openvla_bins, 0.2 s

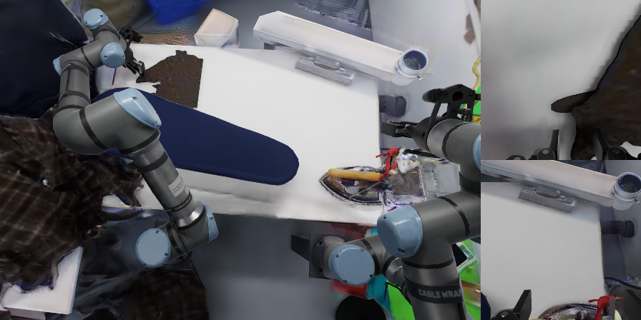R 413 -87 680, 8 -27 96, 100 6 -7, 88. L -456 -391 1198, 11 27 96, 91 35 -20, 36. Camera 1093, -4 -23 -97

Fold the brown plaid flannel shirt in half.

128 128 128 128 128 128 255 127 126 110 128 128 128 108
